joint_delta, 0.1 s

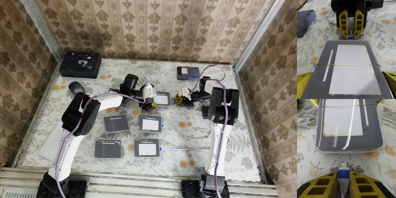R joints -9 143 101 -56 -59 -109, 448 -218 14, 5 86 -51, 99 4 16, 13. L joints -34 139 94 7 43 39, 443 -101 50, 13 -88 -45, -99 -7 -15, 83. Camera -83 -50 884, 53 -1 -85, 0 -100 1

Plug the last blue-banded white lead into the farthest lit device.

R498497507494491496487 L500500500500500500460
